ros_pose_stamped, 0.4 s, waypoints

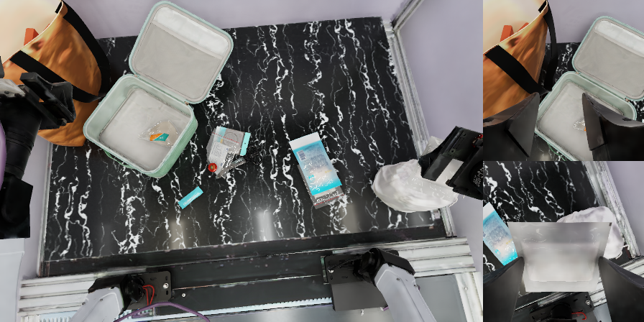R 215 -403 272, 61 -26 -75, -40 -92 0, 85. L 412 326 344, 97 -2 -24, -2 -100 -2, 49. Camera 146 3 768, 22 -2 -97, -9 -100 0
right_pose: {position: {x: 0.2147, y: -0.4031, z: 0.2716}, orientation: {x: 0.916, y: -0.189, z: 0.348, w: 0.072}}
right_gripper: {position: 0.0853}
left_pose: {position: {x: 0.4118, y: 0.3262, z: 0.3444}, orientation: {x: 0.787, y: -0.015, z: 0.617, w: 0.000}}
left_gripper: {position: 0.0494}

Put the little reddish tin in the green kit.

right_pose: {position: {x: 0.2145, y: -0.4031, z: 0.2719}, orientation: {x: 0.916, y: -0.189, z: 0.347, w: 0.072}}
right_gripper: {position: 0.0789}
left_pose: {position: {x: 0.3799, y: 0.2369, z: 0.2415}, orientation: {x: 0.861, y: -0.174, z: 0.477, w: 0.042}}
left_gripper: {position: 0.0496}
